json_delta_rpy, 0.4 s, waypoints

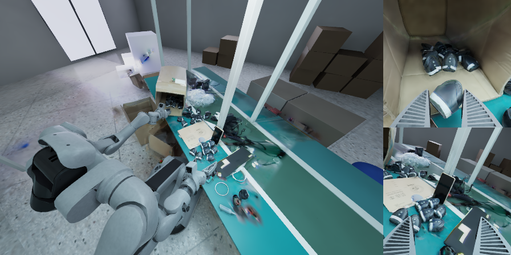R 356 -255 186, 92 1 -40, 14 -94 31, 119. L 710 321 86, 81 31 -51, 28 -95 -13, 62. Camera -2 -358 871, 59 33 -73, 50 -87 1

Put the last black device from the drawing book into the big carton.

{"left": {"position": {"x": 78.3, "y": 60.8, "z": -15.8}, "rotation": {"roll": 0.8, "pitch": 0.2, "yaw": 5.8}, "grip": 0.49}}
